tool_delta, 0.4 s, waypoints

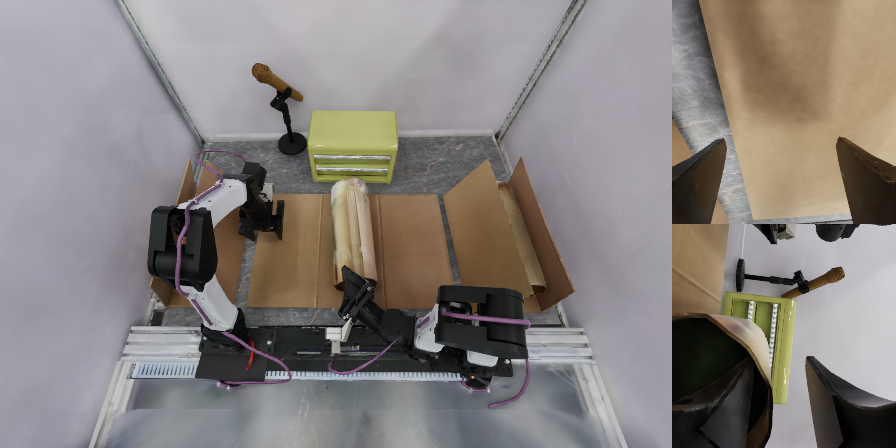R -1 729 262, -75 4 66, -11 -99 -7, 40. L -240 818 424, 5 99 11, 100 -5 0, 80. Camera 853, -3 87 49, 100 3 0

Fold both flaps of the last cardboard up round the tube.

R518488475508496497505 L502494493493498501501
